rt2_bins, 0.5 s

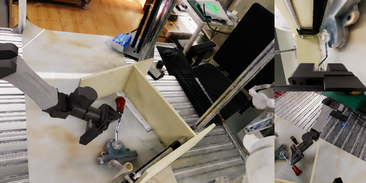R 670 -37 58, 91 -28 -30, -27 14 -95, 6. Camera 325 -509 765, 45 57 -68, 89 -30 34

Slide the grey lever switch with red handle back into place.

0 134 126 128 129 128 163 255
